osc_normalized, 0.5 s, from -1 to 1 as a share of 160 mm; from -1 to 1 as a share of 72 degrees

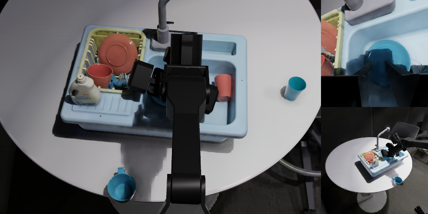R 618 30 75, 58 20 -79, -12 -94 -33, 23. Camera 143 17 799, 50 3 -86, 4 -100 -1

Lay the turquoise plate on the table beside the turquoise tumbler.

[-0.092, -0.255, 0.004, -0.102, 0.080, -0.119, 0.19]
